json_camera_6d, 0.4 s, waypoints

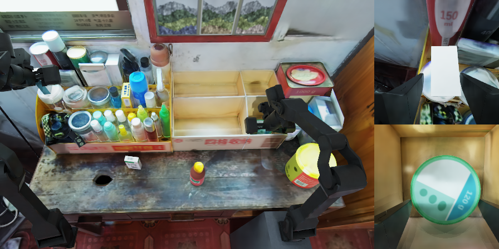R 316 25 904, -2 31 95, 100 -2 3, 85. L -516 -153 763, -14 -8 99, 98 -16 13, 46. Camera 860, 1 -54 -84
{"right": {"position": [0.316, 0.025, 0.904], "rotation": [-0.029, -0.950, 0.312, 0.999, -0.022, 0.026], "gripper": 0.085}, "left": {"position": [-0.516, -0.153, 0.763], "rotation": [-0.149, -0.984, -0.101, 0.979, -0.161, 0.126], "gripper": 0.046}}

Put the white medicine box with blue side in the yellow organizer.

{"right": {"position": [0.316, 0.018, 0.883], "rotation": [-0.027, -0.948, 0.316, 0.999, -0.020, 0.027], "gripper": 0.086}, "left": {"position": [-0.513, -0.146, 0.744], "rotation": [-0.148, -0.984, -0.102, 0.979, -0.161, 0.126], "gripper": 0.052}}
